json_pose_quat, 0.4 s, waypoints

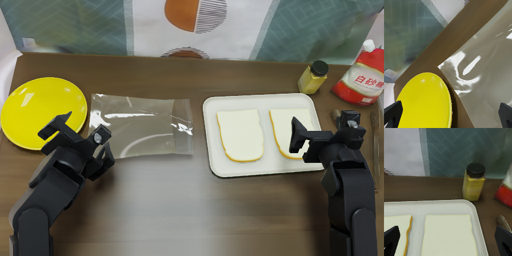R 442 -225 140, 93 1 -36, 1 -100 0, 99. L 432 277 113, 85 -14 -50, -45 -69 -57, 99. Camera 138 115 760, 42 -9 -90, -4 -100 8
{"right": {"position": [0.442, -0.225, 0.140], "rotation": [0.003, -0.826, -0.004, -0.564], "gripper": 0.099}, "left": {"position": [0.432, 0.277, 0.113], "rotation": [0.139, -0.783, 0.371, -0.480], "gripper": 0.099}}

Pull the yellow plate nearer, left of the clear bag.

{"left": {"position": [0.399, 0.365, 0.091], "rotation": [0.188, -0.754, 0.543, -0.320]}}
